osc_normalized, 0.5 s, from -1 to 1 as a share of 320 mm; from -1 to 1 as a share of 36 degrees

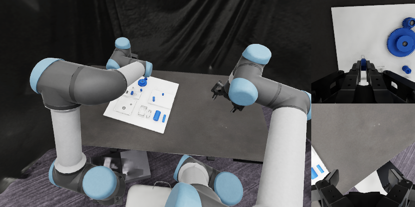R 330 -253 307, -2 1 -100, -66 -75 1, 85. L 646 234 64, 1 0 -100, -31 -95 0, 9. Camera -87 49 963, 52 0 -85, 4 -100 3

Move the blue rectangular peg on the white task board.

[0.000, 0.000, 0.000, 0.000, 0.000, 0.000, -1.00, -0.237, 0.016, -0.018, -0.004, 0.009, 0.065, 0.99]
